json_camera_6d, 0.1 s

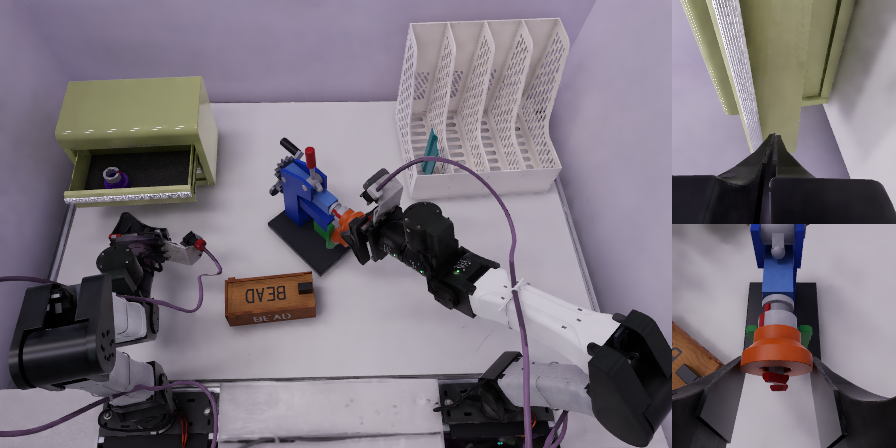R 37 3 899, -67 -42 61, 71 -60 36, 53. L -406 -13 964, -10 -76 64, -1 64 77, 0. Camera 952, 2 -51 -86
{"right": {"position": [0.037, 0.003, 0.899], "rotation": [-0.211, -0.680, -0.702, 0.714, -0.598, 0.365], "gripper": 0.053}, "left": {"position": [-0.406, -0.013, 0.964], "rotation": [0.995, -0.074, 0.071, -0.006, 0.643, 0.766], "gripper": 0.000}}

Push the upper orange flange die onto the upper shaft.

{"right": {"position": [0.028, -0.004, 0.905], "rotation": [-0.211, -0.678, -0.704, 0.715, -0.598, 0.362], "gripper": 0.042}, "left": {"position": [-0.406, -0.013, 0.964], "rotation": [0.995, -0.074, 0.070, -0.006, 0.643, 0.766], "gripper": 0.000}}
